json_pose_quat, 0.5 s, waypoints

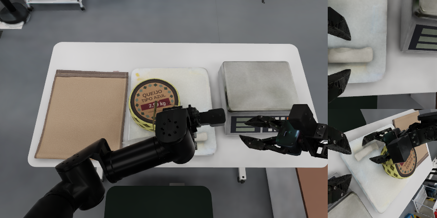R 366 -271 204, 34 61 -72, 87 -49 0, 44. L 384 -131 52, 2 -31 -95, -100 -6 0, 61. Camera 170 -9 866, 37 0 -93, 2 -100 1
{"right": {"position": [0.366, -0.271, 0.204], "rotation": [0.191, -0.799, -0.467, -0.325], "gripper": 0.044}, "left": {"position": [0.384, -0.131, 0.052], "rotation": [0.109, 0.719, -0.677, 0.116], "gripper": 0.061}}

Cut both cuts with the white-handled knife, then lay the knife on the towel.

{"right": {"position": [0.366, -0.270, 0.204], "rotation": [0.191, -0.800, -0.467, -0.325]}, "left": {"position": [0.385, -0.135, 0.042], "rotation": [0.108, 0.718, -0.678, 0.115], "gripper": 0.021}}
